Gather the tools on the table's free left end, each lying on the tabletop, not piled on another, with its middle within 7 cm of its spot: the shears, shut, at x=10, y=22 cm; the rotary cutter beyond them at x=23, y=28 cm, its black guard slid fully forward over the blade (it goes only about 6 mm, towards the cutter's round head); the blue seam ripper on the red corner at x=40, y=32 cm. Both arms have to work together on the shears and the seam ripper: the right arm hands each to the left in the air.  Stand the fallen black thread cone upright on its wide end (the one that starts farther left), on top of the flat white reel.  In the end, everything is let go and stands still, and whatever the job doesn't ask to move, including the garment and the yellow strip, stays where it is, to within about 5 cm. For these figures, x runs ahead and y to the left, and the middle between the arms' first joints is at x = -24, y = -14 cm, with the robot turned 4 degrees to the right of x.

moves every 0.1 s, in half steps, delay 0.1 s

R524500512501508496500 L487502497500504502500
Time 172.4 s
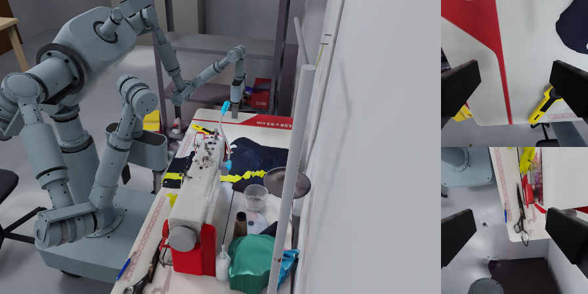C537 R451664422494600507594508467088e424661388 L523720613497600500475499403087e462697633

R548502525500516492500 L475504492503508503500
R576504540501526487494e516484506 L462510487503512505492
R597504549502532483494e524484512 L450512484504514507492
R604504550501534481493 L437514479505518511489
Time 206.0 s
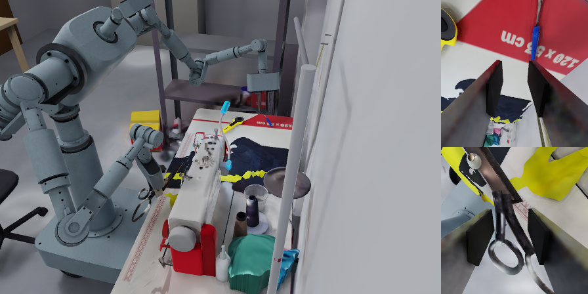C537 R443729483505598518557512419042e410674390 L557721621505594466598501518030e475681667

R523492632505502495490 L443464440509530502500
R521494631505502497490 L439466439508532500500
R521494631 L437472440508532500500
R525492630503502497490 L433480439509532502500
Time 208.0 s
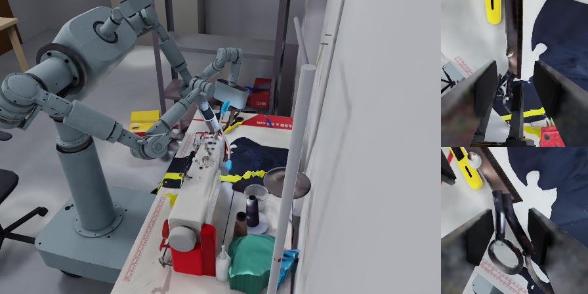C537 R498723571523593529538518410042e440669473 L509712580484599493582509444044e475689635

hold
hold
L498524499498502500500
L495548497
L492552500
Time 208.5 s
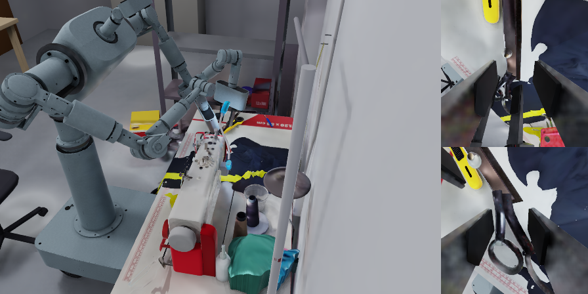C537 R498723571523593529538518409042e440669473 L509714579484598492582509444044e475689636

L492542500e466526488
L494522501500500500460e472520478
L495506497498500500460
L500500498500500500473
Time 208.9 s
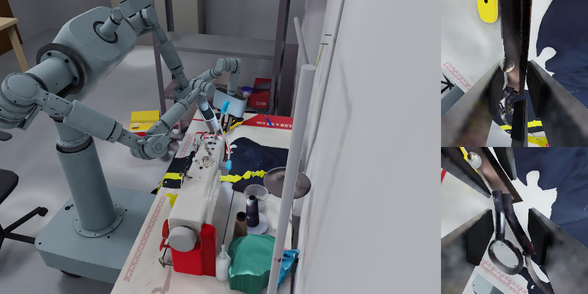C537 R498723571523593529538518409042e440669473 L507723580484598493582510444027e469694636

L500500500500500500479
L500500500500500500480
L500500500500500500480
R500500500500500500523
R500500500500500500523
R500500500500500500517
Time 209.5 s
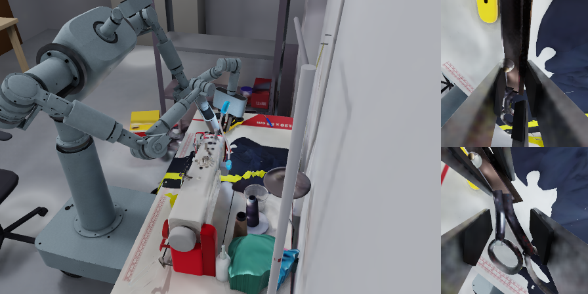C537 R498723571523593529539518410055e440669473 L507723580484598493582509444021e469694636

hold
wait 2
R497488497
R494476493
R498466499501498496500
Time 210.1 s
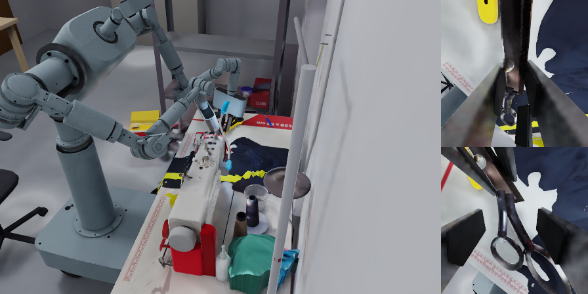C537 R497721571523593529539518410064e440669472 L507723580484599493582509444021e468694636

R499462504504494491500 Le491506482
R506476523511486477500e506504467 L493504522496500501490e475516498
R514494538514482465500e497516457 L484508541492498502490
R515504542513480464500 L474512575488496503490
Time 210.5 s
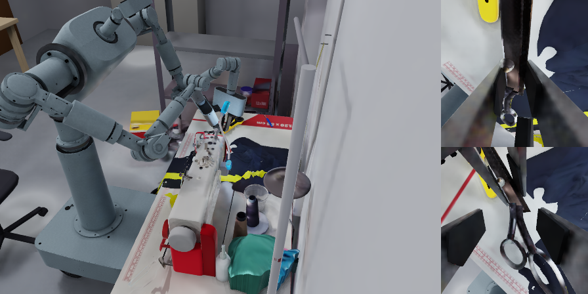C537 R498714575533587537548518414064e441670468 L506723582484598490582508444021e465696637

R514506548515478463500 L467516595484494502490
R514510546517478463500 L464520608484492502490
R513514544515478463500 L462520611484492504490e412526558
R514528546512482468492 L466530602486494503490e412522545
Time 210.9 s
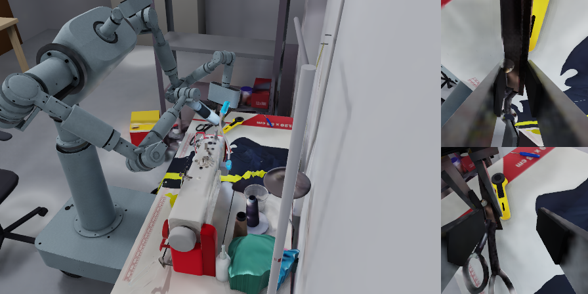C537 R502714585547572551563513424064e438675462 L501725599483596480584504446021e453700650

R515536550513484470492 L469542588486494503490
R511542545510486475487 L481548554492496502490
R508548539508488482489 L494552524
R510540531505492486493 L496540507
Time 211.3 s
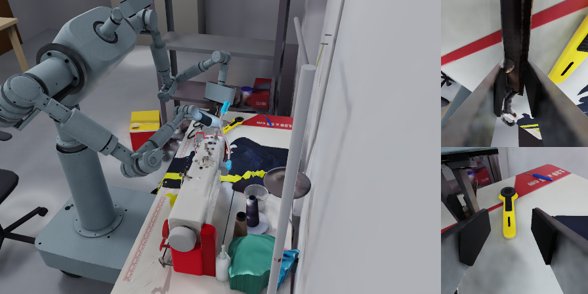C537 R506722596555553565575503434050e433680462 L495734617482594471586500449021e437703660

R510534522502496491500 L495526505e486508485
R509524518 L499512502502500501520e493508479
R507522513 L498504500500500502520
R504510507 L500502502500500500512
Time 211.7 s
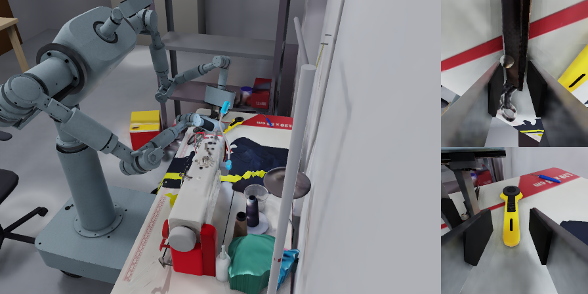C537 R508728601556548568577500436045e432681465 L495738617482594471586501448034e435704659

hold
L499502502
hold
hold
